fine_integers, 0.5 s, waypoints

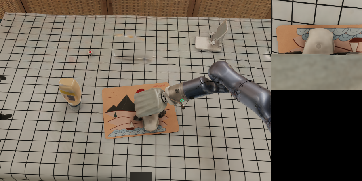R 371 -29 23, -15 -19 -97, -14 98 -17, 57, tips -16 92 122, -32 140 142, -36 80 97, -44 81 71, -62 81 66. L 343 412 179, 55 -36 -75, 83 16 54, 99, tips 4 71 141, 16 157 145, 22 76 85, 36 80 71, 53 80 66. Camera -23 2 845, 52 3 -85, 4 -100 -1
37055,-2915,2271,1948,-29553,2700,5720,-1638,9225,12226,-3173,13989,14174,-3601,7978,9696,-4388,8136,7142,-6196,8119,6610,34342,41164,17876,16762,17551,1706,9912,418,7055,14066,1649,15702,14516,2206,7624,8478,3572,7953,7061,5342,7971,6582

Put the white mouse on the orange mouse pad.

37957,-6158,2376,1734,-29611,2730,8521,-1756,8890,12581,-3158,14216,14174,-3601,7978,9696,-4388,8136,7142,-6198,8119,6614,34352,41167,17879,16743,17559,1688,10300,417,7082,14054,1661,15621,14537,2206,7624,8475,3572,7953,7061,5342,7971,6582
